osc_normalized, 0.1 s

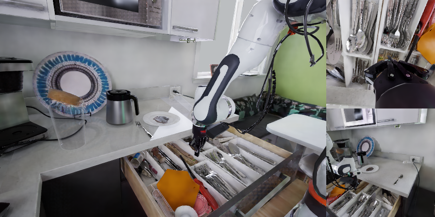R 458 32 -83, 0 1 -100, -25 97 1, 0. Camera -35 529 382, 82 -48 -32, -49 -87 4

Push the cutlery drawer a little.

[-0.015, 0.001, -0.022, 0.000, 0.000, 0.000, 1.00]
